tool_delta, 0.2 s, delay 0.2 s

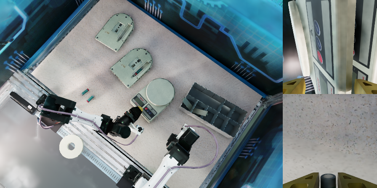R 173 1157 23, 13 97 21, 84 1 -55, 13. L -12 1216 182, 70 40 58, -33 91 -24, 43. Camera 1281, 0 98 22, 100 0 0

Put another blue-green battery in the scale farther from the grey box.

R500500500500500500487 L496468472489501499501
